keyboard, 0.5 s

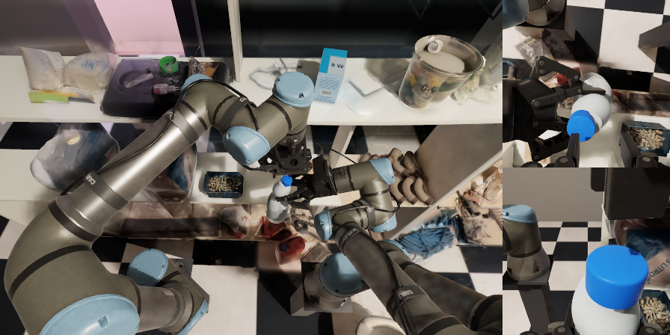R 79 766 393, -90 42 3, 4 0 100, 43. L 78 654 397, 0 100 0, -100 0 -8, 40. Camera 1149, -1 84 54, 100 1 0

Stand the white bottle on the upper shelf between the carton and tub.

R> d9 r5 e1 x38 L> a6 r3 s1 z13
